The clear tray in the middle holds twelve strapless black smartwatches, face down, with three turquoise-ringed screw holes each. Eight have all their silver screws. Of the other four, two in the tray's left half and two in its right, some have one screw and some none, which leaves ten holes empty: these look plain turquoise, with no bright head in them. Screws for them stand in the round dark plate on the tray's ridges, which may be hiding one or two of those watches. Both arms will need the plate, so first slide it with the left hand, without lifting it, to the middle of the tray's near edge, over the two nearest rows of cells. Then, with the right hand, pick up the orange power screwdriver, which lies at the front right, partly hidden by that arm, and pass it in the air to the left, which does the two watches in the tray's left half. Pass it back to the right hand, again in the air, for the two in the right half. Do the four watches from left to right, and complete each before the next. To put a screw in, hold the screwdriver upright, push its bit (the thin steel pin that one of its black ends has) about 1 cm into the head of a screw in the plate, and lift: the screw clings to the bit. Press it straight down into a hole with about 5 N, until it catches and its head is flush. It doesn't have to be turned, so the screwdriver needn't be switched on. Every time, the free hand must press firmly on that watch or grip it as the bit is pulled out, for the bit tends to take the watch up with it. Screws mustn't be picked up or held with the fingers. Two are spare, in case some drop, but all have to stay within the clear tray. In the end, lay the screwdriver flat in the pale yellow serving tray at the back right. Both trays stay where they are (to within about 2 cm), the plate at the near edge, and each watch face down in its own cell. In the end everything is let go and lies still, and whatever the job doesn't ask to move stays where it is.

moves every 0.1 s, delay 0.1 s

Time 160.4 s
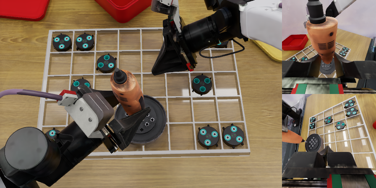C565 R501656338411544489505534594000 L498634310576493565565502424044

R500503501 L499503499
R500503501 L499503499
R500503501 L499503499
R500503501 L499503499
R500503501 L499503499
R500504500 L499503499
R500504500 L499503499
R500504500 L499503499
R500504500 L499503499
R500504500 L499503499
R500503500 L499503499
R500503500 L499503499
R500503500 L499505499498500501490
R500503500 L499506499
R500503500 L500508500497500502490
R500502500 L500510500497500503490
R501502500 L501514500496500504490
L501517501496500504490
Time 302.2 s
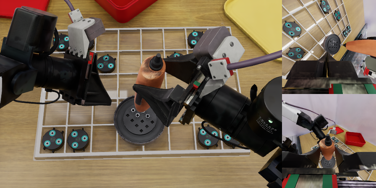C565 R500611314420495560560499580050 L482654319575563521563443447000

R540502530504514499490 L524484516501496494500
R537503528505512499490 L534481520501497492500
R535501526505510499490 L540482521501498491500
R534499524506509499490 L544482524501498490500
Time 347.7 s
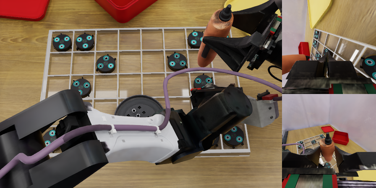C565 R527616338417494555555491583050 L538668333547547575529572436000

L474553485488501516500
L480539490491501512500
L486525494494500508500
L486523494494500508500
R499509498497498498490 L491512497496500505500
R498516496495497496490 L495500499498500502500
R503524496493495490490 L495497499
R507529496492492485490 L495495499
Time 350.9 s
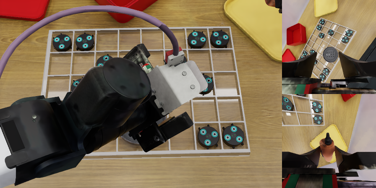C565 R569640370456583533497462592050 L505631310561554558552527419085

R522511507497495485490 L490513492495499502500
R524514511498494483490 L490513493495499502500
R525516511497494481490 L490512493496499502500
R521511508497495484490 L491510494497500502500
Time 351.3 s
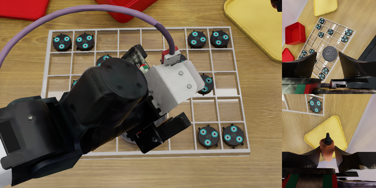C565 R576647375469590530487464592050 L504632309561555557552525419085

R521514512498495484490 L494505497
R520517515498495484490 L498501499
R515510512499496488490 L500499501
R511513512499497491490
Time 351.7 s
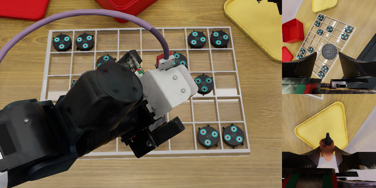C565 R583654380483594529478468592050 L502634308560557555552524418085

R508515509500498493490
R503516510500498495490
R500517509501498497490
R498513505
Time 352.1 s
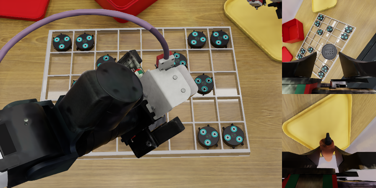C565 R586661383489596527475471592050 L502634307560557555552524418085

R496511502
R495511499498498500490
R494515497497498500490
R494513495496498500490
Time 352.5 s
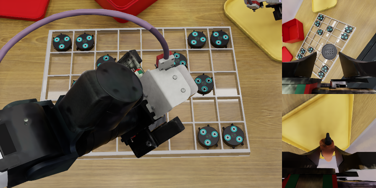C565 R587665386489595529475469592050 L502634308560557555552524418085

R494511494496498500490
R494509494496498500490
R493510494497498500490
R493510494496498500490
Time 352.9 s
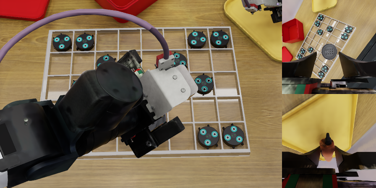C565 R587668386489595528475470592050 L502634308560557555552524418085

R493510493496498500490
R493509493496498500490
R494505494497498500490
R494503494497499500490
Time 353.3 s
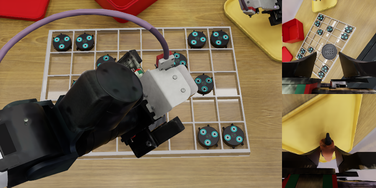C565 R586670386489596528474471592050 L502634308560557555552524418085

R494503493497499500490
R494503492496499500490
R494503492496499500490
R495503492496499500490
R496503492496499500490
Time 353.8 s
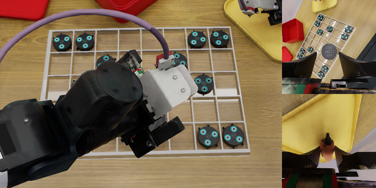C565 R585671387489595528474470592050 L502634308560557555552524418085

R497502492497499500490
R499501493
R500501495
R501499497
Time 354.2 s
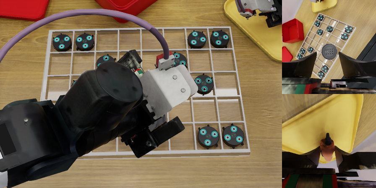C565 R584672385489596525473472592050 L502634308560557555552524418085

R500498499
R501497500
R501497500
R501496501
R500496501
R500496501
R500496501
R500496501
R500496501
R501496501
R501496501
R500497501
R500496501
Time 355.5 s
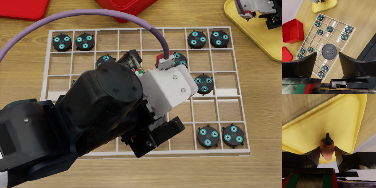C565 R584672384489596524473474593050 L502633308560557555552524418085

R500496501
R500496501
R501496501
R500496501
R500495501
R500495501500501500514
R501495501
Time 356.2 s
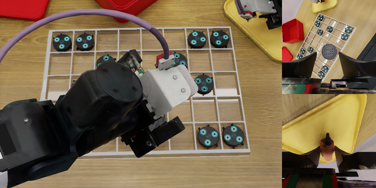C565 R584672384489596524473474592050 L502633308560557555552524418085

R501497500499501500517
R499501498498500501506
R499505493495500501500
R499505488493500502500
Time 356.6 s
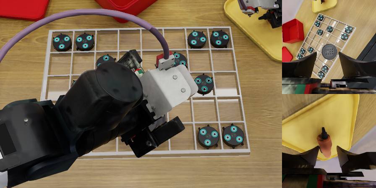C565 R585668386491596528472471592067 L502633308560557555552524418085

R500496487493500502500
R501488487494500502500
R501479487496500501500
R500475486497500501500
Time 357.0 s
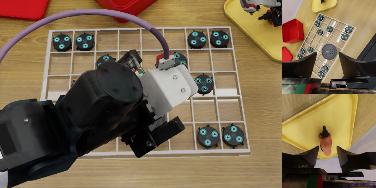C565 R585664384490596526472472592067 L502634308560557555552524418085

R500472476495499502508
R501470468494499502508
R502469460494500502513
R503470454493500502508
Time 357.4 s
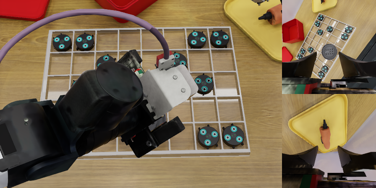C565 R585650381491595530472469591075 L502634308560557555552524418085

R503483458492500502508
R503494467492500502500
R503512478490500502500
R501524484489500502500
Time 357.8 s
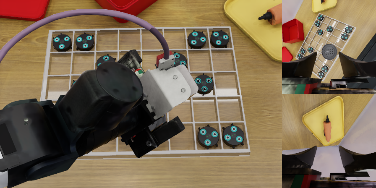C565 R585635372491594534471465589084 L502634308560557555552524418085

R501528488489500502500
R501528490490501502500
R501526491490501502500
R501524492491501502500
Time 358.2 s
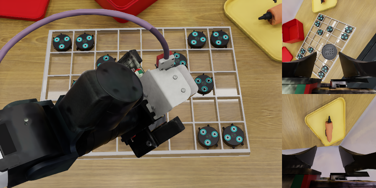C565 R585636370491594532471467590084 L502634308560557555552524418085

R501522493492501502500
R500521495493500502500
R499519497494500502500
R497514499496500502500
